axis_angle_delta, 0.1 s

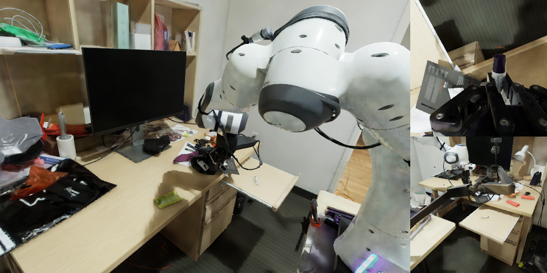R 536 -162 81, 8 -5 -100, 44 90 -1, 17. Camera 178 585 590, 47 -78 -42, -83 -55 10

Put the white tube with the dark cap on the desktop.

position: 3.4 6.5 0.7; rotation: 0.05 0.03 1.00 11.5; gripper: 0.0
